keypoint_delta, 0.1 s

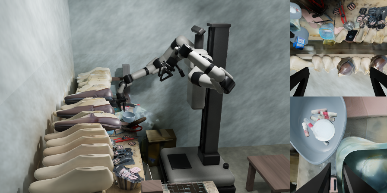R -166 802 1890, 15 95 -28, -96 7 -27, 18. L 91 452 1574, -57 82 -2, 7 2 -100, 89. Camera 859, 0 34 94, 100 0 0

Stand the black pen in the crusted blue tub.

R497475504504500501495501499
